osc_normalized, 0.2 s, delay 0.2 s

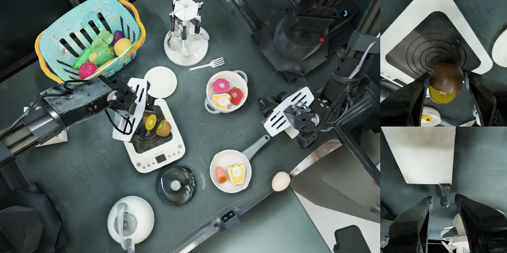R -106 -284 18, 43 -1 -90, -10 99 -6, 29. L 39 28 67, -17 -11 -98, 65 -76 -2, 45. Camera -123 13 716, 13 -10 -99, -58 -81 1

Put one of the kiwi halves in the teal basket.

[0.000, 0.000, 0.000, 0.000, 0.000, 0.000, 0.05, 0.002, -0.001, -0.005, 0.003, -0.001, 0.005, 0.19]
